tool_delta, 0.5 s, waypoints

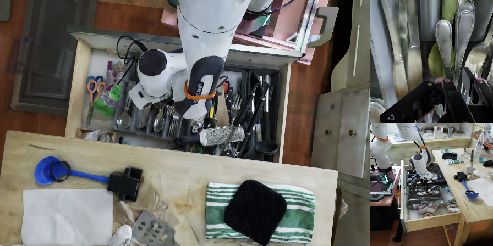R -90 891 101, -3 99 -17, 98 0 -20, 21. Camera 751, -1 100 3, 100 1 0

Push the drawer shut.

R501499500500500499499
